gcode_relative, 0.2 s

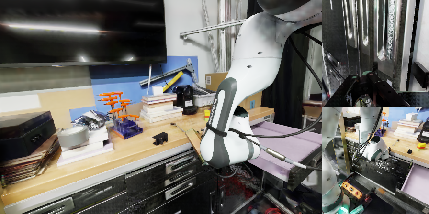R 581 12 265, 61 1 -79, 79 6 61, 54. Camera 89 383 657, 91 -36 -23, -38 -92 -7

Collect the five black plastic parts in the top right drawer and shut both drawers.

G91 G1 X-4.5 Y-0.4 Z-4.9 A-0.1 B0.3 C0.0 S53.6
